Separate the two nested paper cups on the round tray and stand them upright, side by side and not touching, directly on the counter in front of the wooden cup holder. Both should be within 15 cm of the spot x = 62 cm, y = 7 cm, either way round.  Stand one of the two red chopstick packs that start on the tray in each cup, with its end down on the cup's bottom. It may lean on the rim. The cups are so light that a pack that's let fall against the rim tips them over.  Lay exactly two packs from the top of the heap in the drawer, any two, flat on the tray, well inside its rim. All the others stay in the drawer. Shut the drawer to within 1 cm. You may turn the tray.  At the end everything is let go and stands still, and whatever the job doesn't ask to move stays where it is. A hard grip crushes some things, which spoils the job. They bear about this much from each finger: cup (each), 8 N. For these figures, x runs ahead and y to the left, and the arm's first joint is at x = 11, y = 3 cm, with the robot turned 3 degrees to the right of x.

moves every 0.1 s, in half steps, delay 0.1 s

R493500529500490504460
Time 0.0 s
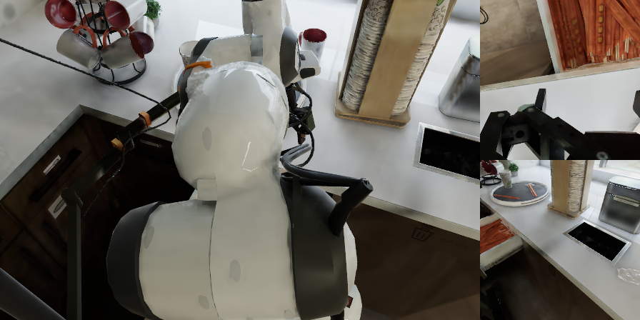C551 R527667399520598495423519561088e498580286

R483500558501482507460
R476500587503472510460
R475500585502474512466
R474502593502472512475
R471502598501470513484
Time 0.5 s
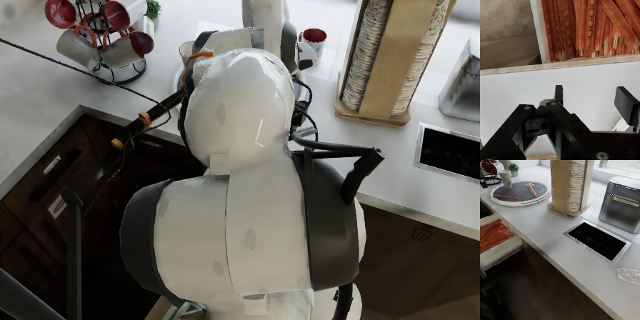C551 R525668407517599497417516553053e501578292

R468500606501468513494
R472498590502472512500
R473500595502472512500
R473498599502470512500
R470498608503468514500
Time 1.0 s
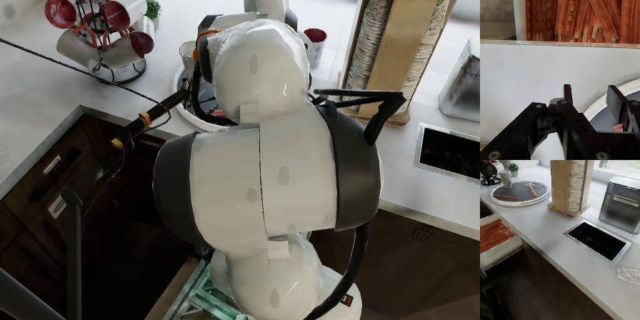C551 R521668421510599500408510539042e507575304

R474498593502472512500
R475498595502472512500
R472498601504470512500
R470498608504466512500
R474498593504472510500
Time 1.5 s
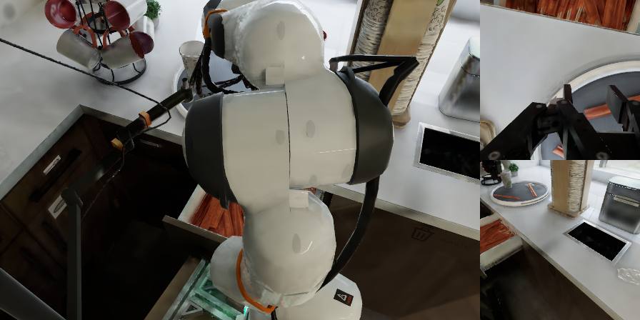C551 R517669436503600502403503523042e513576318

R472498597504472510500
R472498601504470510500
R470496608504466510500
R474496593503472510500
R471498594503472508500
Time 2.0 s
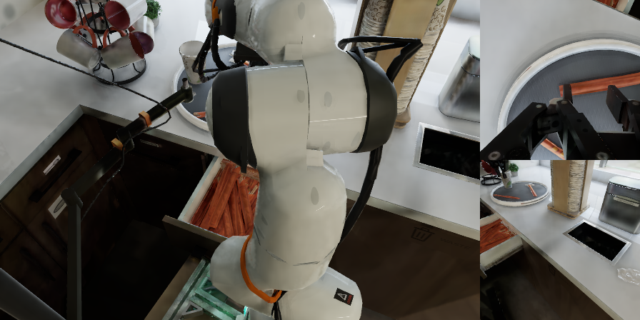C551 R512669452496600504400495506042e519578331

R467498592503470508500
R461494598503466508500
R465494581502472505500
R462494579500472504500
R458494582503470503500
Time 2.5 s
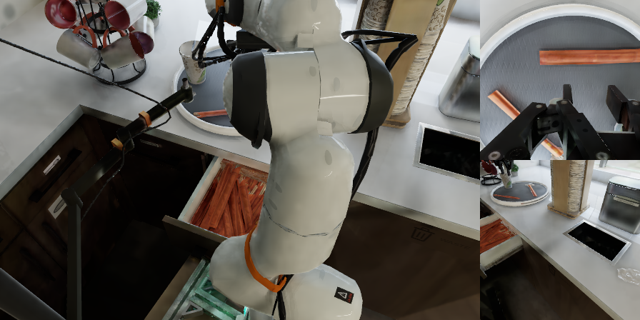C551 R505670466489599506401490489042e523584344

R452492588503466503500
R459494574503472503500
R455496575503472503500
R452496578504472501500
R443494583506468500500
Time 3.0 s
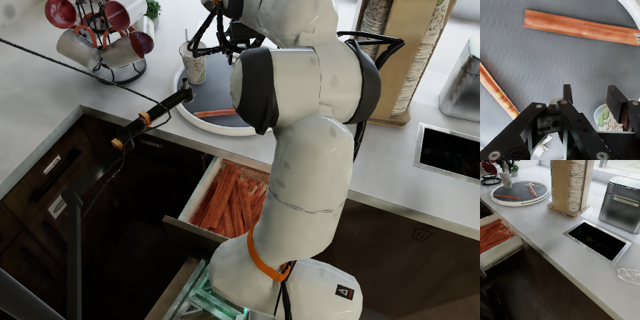C551 R497670479486599507405488473042e524591356

R452492571504474500500
R448494570506474500500
R446496571506472500500
R439496577508470501500
R448496565506476500500
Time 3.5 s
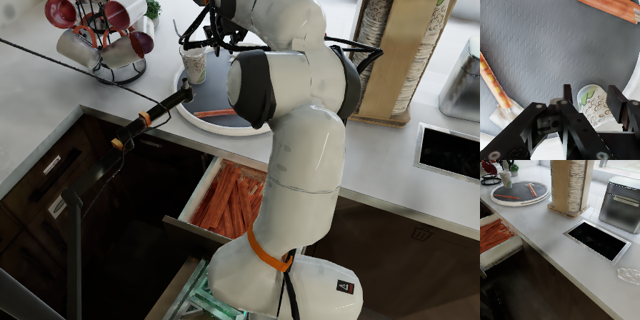C551 R486670490484598509410489457042e522601367

R442500563509476499500
R438500563512476498500
R432500563513474499500
R441498552512478498500
R447500546510480497500
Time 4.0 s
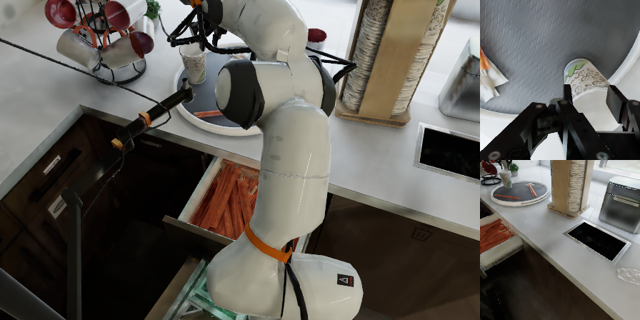C551 R474672500482598512418492444042e516612375

R457500539510484496500
R462500535510486496500
R467498528510488497500
R473496526508490497500
R480494524508492497500
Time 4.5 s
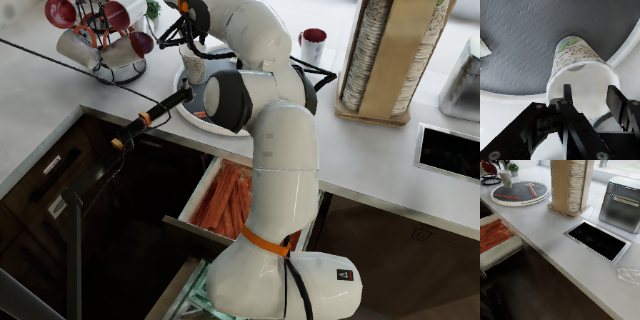C551 R464673505481597515423495437042e510619379

R485494522508492497500
R486496518508492497500
R489496517506492496500
R486494518508494497500
R489494517506494496500
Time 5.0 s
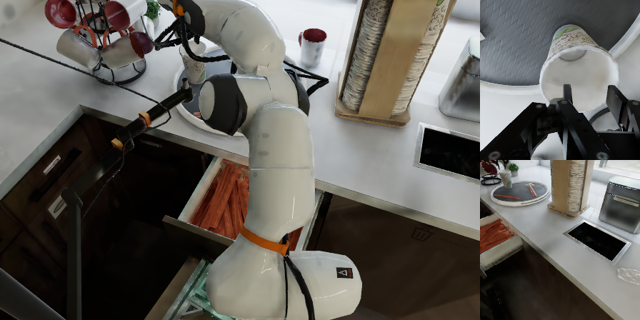C551 R460674507481597517425497434042e507623381

R495494513506496496500
R500492511504496495500e488512504
R505492509504496495500
R507492509504498495500
R506492507504498495500
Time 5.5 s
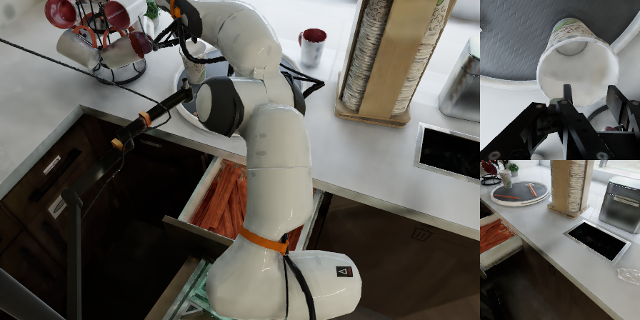C551 R459674508480596519426498433042e506624381

R504494506
R501496503
hold
hold
hold
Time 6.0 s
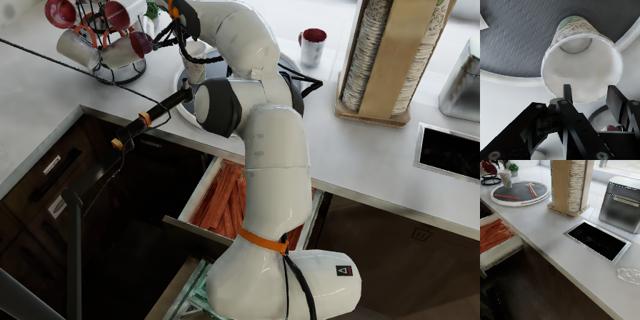C551 R459673509482596520426500432042e505625381

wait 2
R505504498
R510508497
R512510496
R514516497
R513518494
R510518496
R508518497
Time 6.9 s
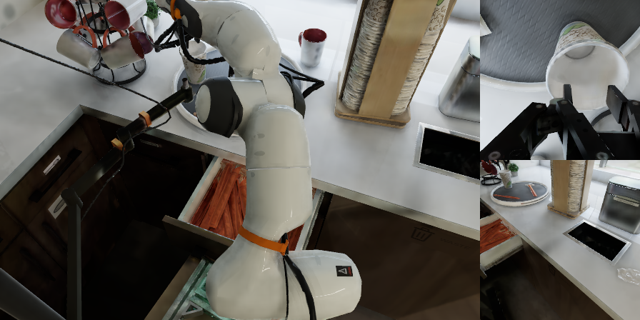C551 R461675509483597519426500433042e506625381

R504516495
R502514494
R501514492
R501514492
R501512492
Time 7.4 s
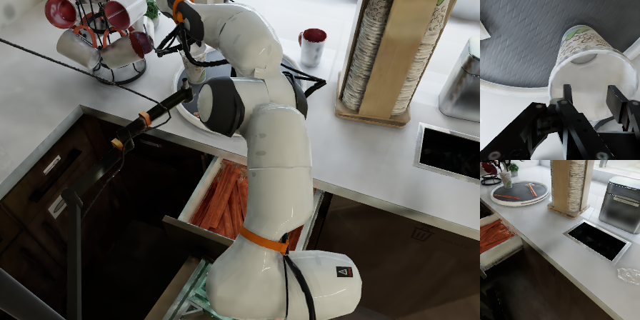C551 R462679509483597519426500433042e507625382

R502506490501500503513
R502500490501500503513
R502496490501500503511
R501494492
R501494492
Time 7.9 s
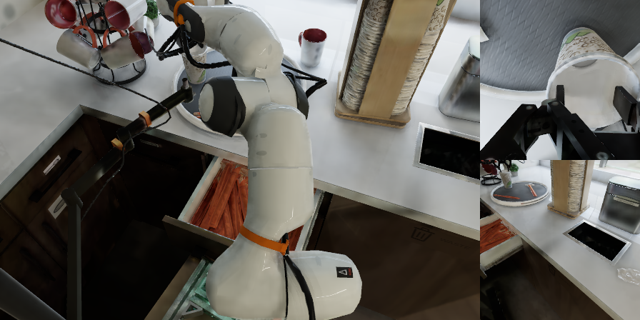C551 R462681509483597519426500433055e507624382

R499494491
R499500487
R495510481
R491522479494498500500
R488528482494498500500
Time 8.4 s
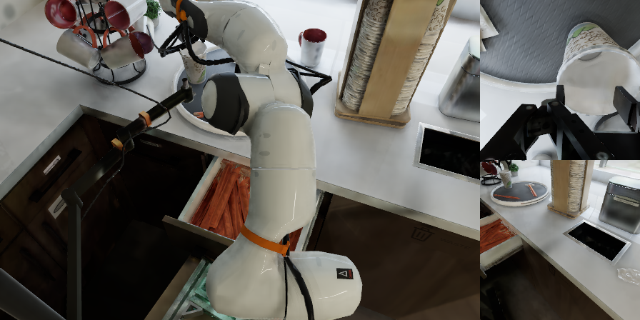C551 R463677510482596522426502433055e509622381

R489526489
R493522495
R497516501
R500512504
R502512505
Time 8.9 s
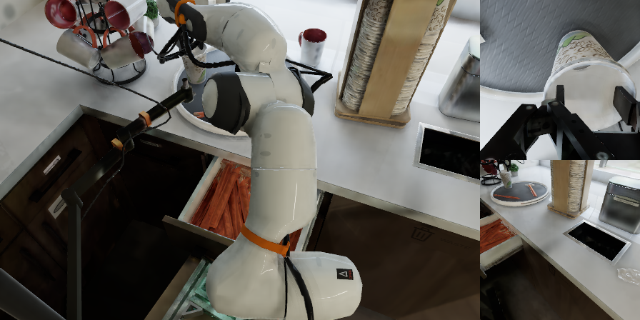C551 R462682508482597519427500432055e509621380

R502514505
R500514504
R500516504
R501520503
R500500500
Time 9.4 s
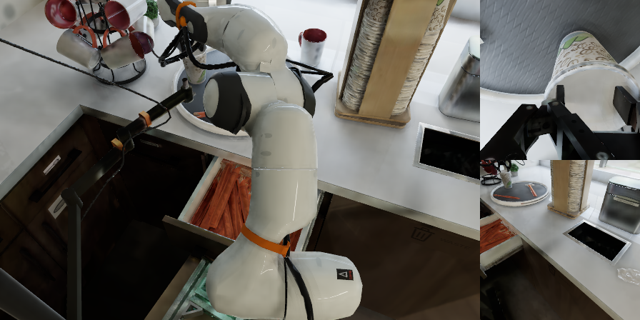C551 R462683508482596520427500432055e510621380

R500500500500500500500
hold
hold
hold
hold
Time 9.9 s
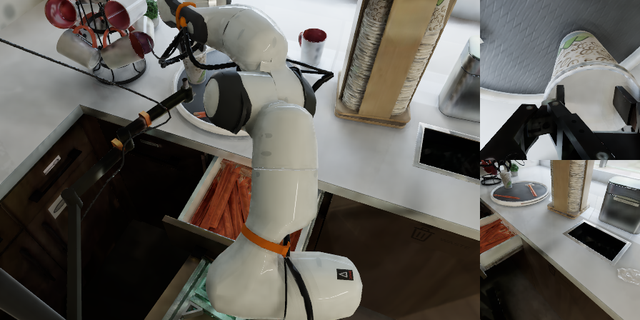C551 R462684508482596520427500432055e510621380

R502502501
R501504503
R501504503
R501504503
R501504503
R501504503
R501504503
R501504503
R501504503
R501504503
R501504503
R501504503
R501504503
R501504503
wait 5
R500460496502500501500
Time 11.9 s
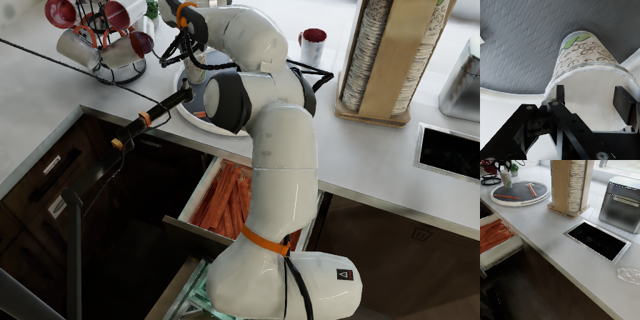C551 R462684508482596520427500432055e510621380

R500418494504500501500
R499378491508500501500
R500346485510498502500
R500330478512498503500
R500328472514498503500
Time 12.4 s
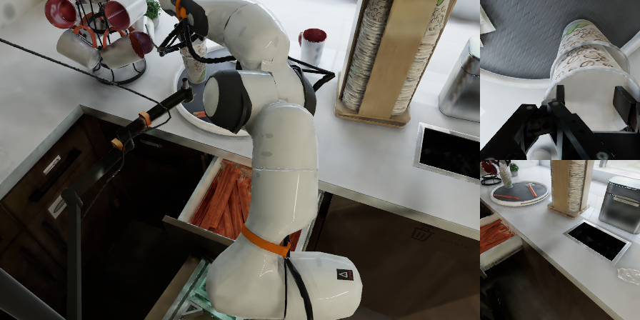C551 R462671509480595524426502433055e510619379

R501376475510498502500
R503424477504498500500
R504466480
R500488485
R499490487
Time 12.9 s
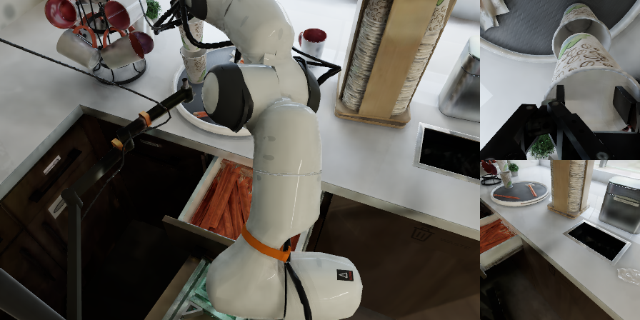C551 R463654508479594528426504433055e510612375

R499488487
R500486489
R500486489
R502488490
R503492493
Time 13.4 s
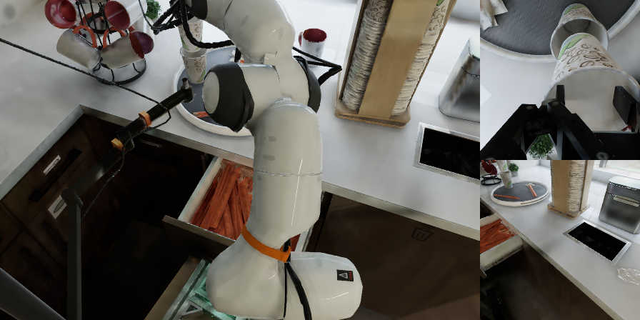C551 R462654507479594528426504432055e510612375

R502498494
hold
hold
R499502504
R498500506
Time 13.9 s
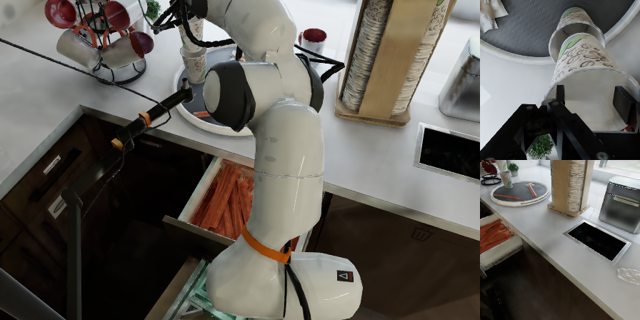C551 R463653506480594528427504432055e511610374

R498498506
R498498506
R498498506
R498498506
R498498506
R498498506
R498498506
R499498504
R499500504
hold
R523498486500496500500
R548496467500492500500
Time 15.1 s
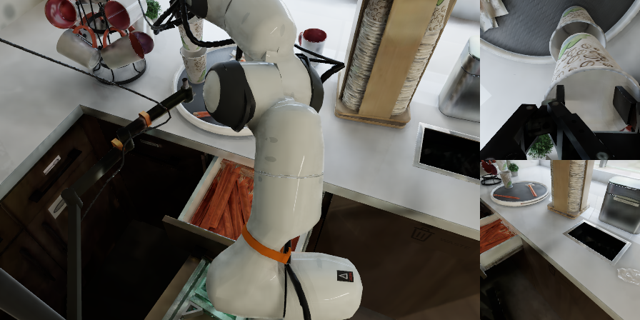C551 R463653506479594528427504432055e512609373

R572496449498490499500
R572496445497492497500
R576500434496492494500
R573506426496490494500
R576510418496488494500
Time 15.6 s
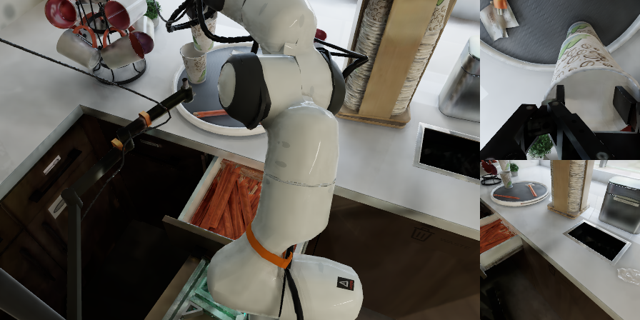C551 R474651502476593527430503428055e519602368

R564512426496492494500
R568516426497492492500
R569520424499492493500
R575522420498492495500
R565520429498494495500
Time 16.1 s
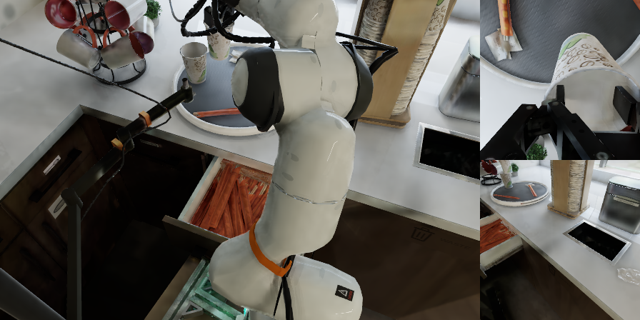C551 R486652493475594524435502424055e524594359

R568520428499496493500
R566524427499496493500
R570526422499494493500
R559522433498496495500
R562522432500496496500
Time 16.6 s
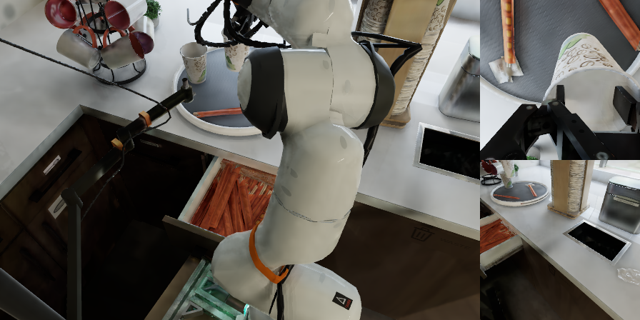C551 R499655483476595522437502422055e527587349

R564524431500496496500
R570526427500494494500
R560522436500496494500
R563520435500496494500
R564520433500496496500
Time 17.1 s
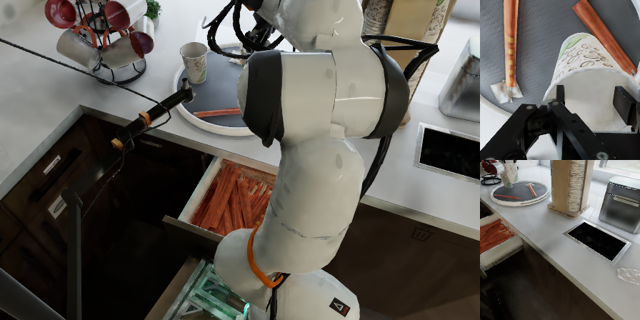C551 R511659474476595520440501420055e527583341

R572520428500496496500
R561516438
R564516437500498494500
R565516435500496494500
R569518431500496496500
